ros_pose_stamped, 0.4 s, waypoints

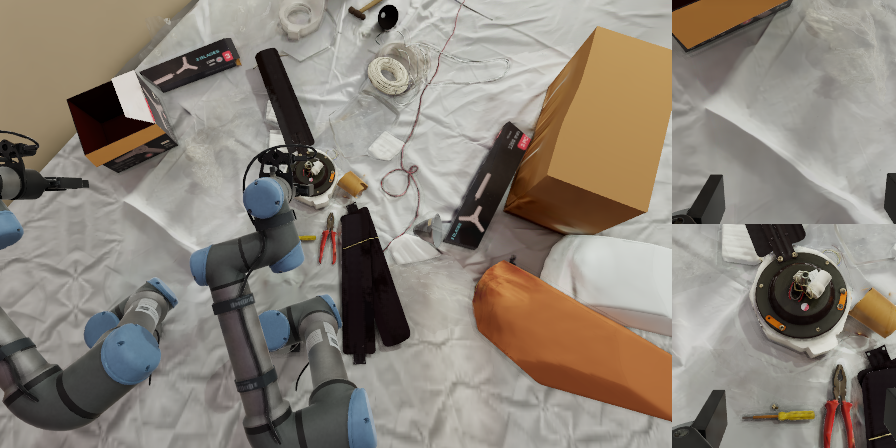R 375 -314 410, 45 -2 -89, -2 -100 2, 88. L 388 280 413, 38 -15 -91, -1 -99 16, 88. Camera -15 -449 1318, 30 0 -95, -1 -100 0
right_pose: {position: {x: 0.3747, y: -0.3140, z: 0.4096}, orientation: {x: 0.972, y: -0.009, z: 0.234, w: 0.010}}
right_gripper: {position: 0.0876}
left_pose: {position: {x: 0.3877, y: 0.2798, z: 0.4128}, orientation: {x: 0.978, y: 0.012, z: 0.193, w: 0.078}}
left_gripper: {position: 0.0876}

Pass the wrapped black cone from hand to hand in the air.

left_pose: {position: {x: 0.4080, y: 0.2017, z: 0.3787}, orientation: {x: 0.957, y: 0.083, z: -0.022, w: 0.276}}
